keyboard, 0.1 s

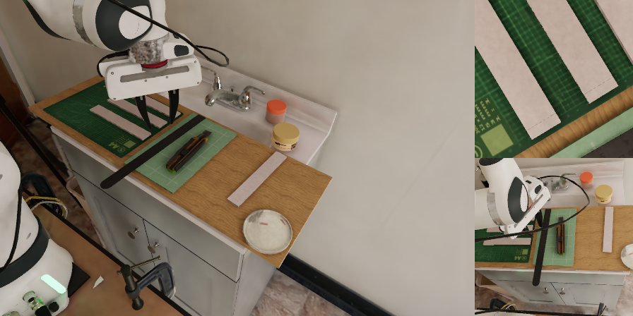R -151 456 587, 1 100 1, 91 -1 42, 46. Camera 533, 5 70 72, 100 -7 0

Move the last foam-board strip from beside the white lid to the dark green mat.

> d25 s12 e7 x1
